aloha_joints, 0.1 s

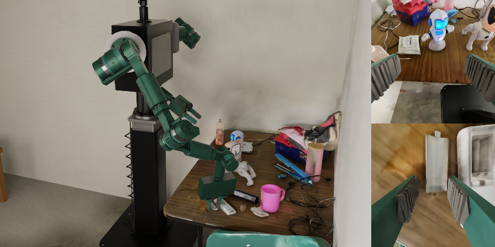R joints -58 64 30 -61 62 63 -88, 375 -242 19, -15 20 -97, 80 60 0, 36. L joints 125 77 -22 -103 84 80 -98, 145 304 212, 82 0 -58, 0 -100 0, 80. Torso joints 30. Base. Camera 694 -1680 936, -28 90 -34, 96 29 0
[2.190, 1.350, -0.392, -1.796, 1.474, 1.394, -1.716, 1.00, -1.008, 1.122, 0.529, -1.060, 1.084, 1.105, -1.537, 0.45, 0.030, 0.000, 0.000, 0.000]

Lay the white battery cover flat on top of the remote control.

[2.190, 1.350, -0.392, -1.796, 1.474, 1.394, -1.716, 1.00, -1.010, 1.126, 0.530, -1.052, 1.083, 1.101, -1.542, 0.45, 0.030, 0.000, 0.000, 0.000]
